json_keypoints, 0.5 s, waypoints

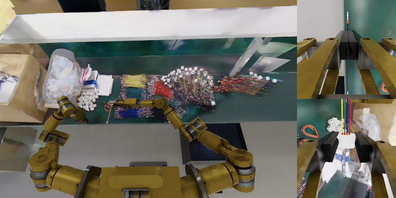R 486 237 190, 20 91 -37, 2 38 93, 28. L 402 471 40, -1 1 -100, 100 -1 -1, 1. Camera -14 -48 1226, 46 2 -89, -1 -100 -2
{"right": {"points": [462.4, 128.4, 234.9, 485.4, 228.2, 167.8, 486.4, 246.3, 212.6]}, "left": {"points": [402.3, 470.4, 160.4, 411.9, 471.3, 40.3, 391.2, 471.5, 40.5]}}

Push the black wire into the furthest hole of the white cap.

{"right": {"points": [459.5, 130.1, 237.0, 482.1, 235.5, 183.4, 482.6, 243.0, 201.9]}, "left": {"points": [406.3, 468.5, 151.1, 416.6, 468.5, 31.1, 396.6, 468.8, 31.1]}}
